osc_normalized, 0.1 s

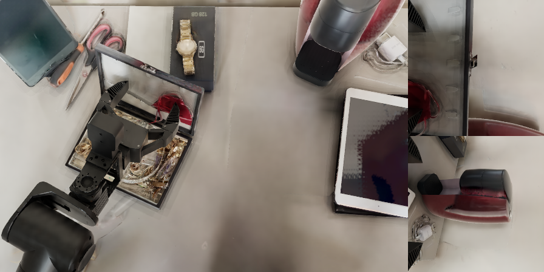R 368 -331 218, 93 27 -27, 28 -96 1, 94. L 506 125 106, 84 -46 -27, -48 -88 0, 94. Camera 173 55 954, 27 -2 -96, -6 -100 0

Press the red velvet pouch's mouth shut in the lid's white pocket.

[0.000, 0.000, 0.000, 0.000, 0.000, 0.000, -1.00, -0.017, 0.001, 0.004, 0.000, 0.000, 0.000, -1.00]
